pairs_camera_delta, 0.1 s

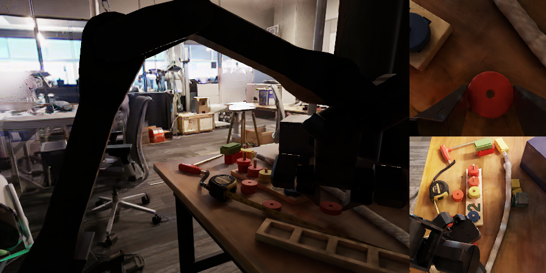R 222 118 464, 25 72 64, 89 9 -45, 33. Camera 249, -2 -98 -21

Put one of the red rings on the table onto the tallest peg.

position x=-7 y=-26 z=+8 rotation rx=-0.2 ry=-2.2 rz=-0.6 grip=-3
